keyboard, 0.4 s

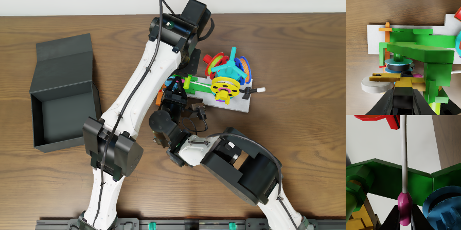R 1 774 376, 20 5 98, -24 97 -1, 11. L 2 707 384, -1 97 26, 98 6 -19, 16. Camera 915, -2 94 33, 100 2 0

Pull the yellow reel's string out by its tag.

R> a11 r2 k1 q1 l4 x11 L> x16
